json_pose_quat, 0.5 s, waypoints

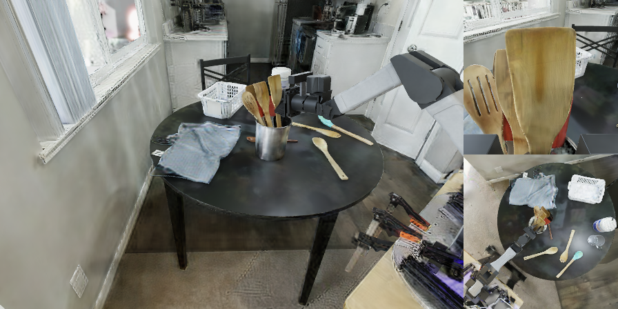R 672 -48 198, 98 -6 -21, -6 -100 0, 21. Camera 84 654 601, 65 -52 -56, -62 -79 1
{"arm": {"position": [0.672, -0.048, 0.198], "rotation": [0.017, 0.778, -0.023, 0.627], "gripper": 0.021}}

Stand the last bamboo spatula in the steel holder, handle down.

{"arm": {"position": [0.682, -0.049, 0.185], "rotation": [0.020, 0.776, -0.022, 0.630], "gripper": 0.000}}
